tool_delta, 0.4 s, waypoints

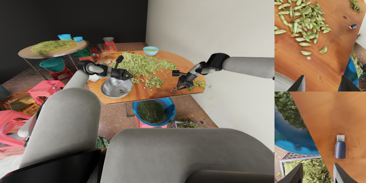R 301 381 410, -28 96 9, 28 -1 96, 32. L -47 308 443, 82 45 35, 54 -41 -73, 37. Base. Camera 468, 0 72 70, 100 0 0

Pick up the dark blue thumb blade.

R490525499501504500501 L503519520487497498501 B500500500
